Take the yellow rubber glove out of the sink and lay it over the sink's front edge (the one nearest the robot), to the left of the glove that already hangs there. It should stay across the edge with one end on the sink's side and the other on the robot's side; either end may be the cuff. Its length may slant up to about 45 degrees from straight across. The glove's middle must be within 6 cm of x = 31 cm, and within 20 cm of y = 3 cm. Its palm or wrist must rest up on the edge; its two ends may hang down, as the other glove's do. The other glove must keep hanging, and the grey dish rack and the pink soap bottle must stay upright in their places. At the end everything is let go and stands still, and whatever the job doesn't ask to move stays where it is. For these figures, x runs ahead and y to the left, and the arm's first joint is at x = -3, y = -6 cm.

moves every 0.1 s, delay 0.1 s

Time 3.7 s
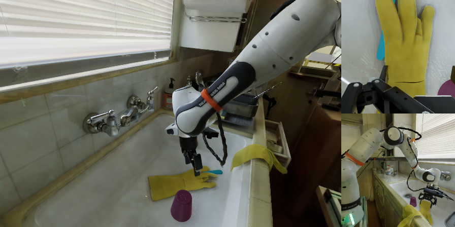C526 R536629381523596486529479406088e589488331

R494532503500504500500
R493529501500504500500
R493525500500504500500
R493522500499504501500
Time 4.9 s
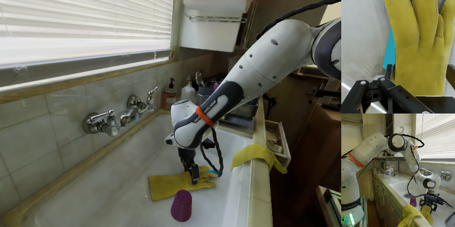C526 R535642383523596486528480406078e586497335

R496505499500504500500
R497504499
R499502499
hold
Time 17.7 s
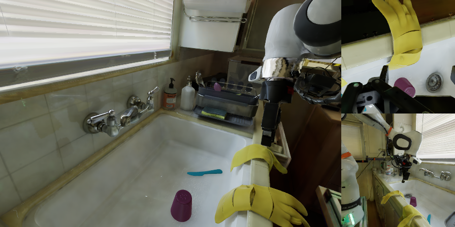C526 R571563339495593462439468428088e657451293

hold
hold
hold
hold
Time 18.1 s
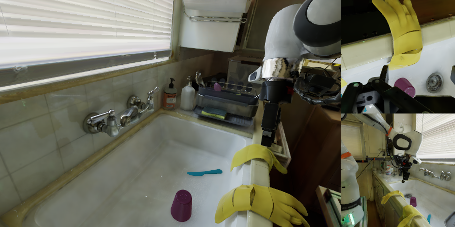C526 R571563339495593462439468428088e657451293

done
